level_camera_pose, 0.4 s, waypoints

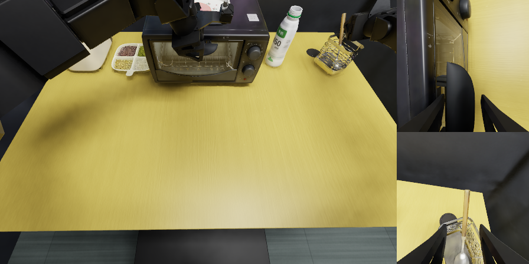R 497 307 577, 11 44 89, 97 -23 -1, 42. L 4 299 427, 34 89 29, -1 31 -95, 47. Base. Camera 470, 1 87 50, 100 -1 0
R624577394511544589597477499042 L501575357534589529499531405047 B500500500

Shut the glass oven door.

R626579396512543590598478497043 L501575356534589529499531405049
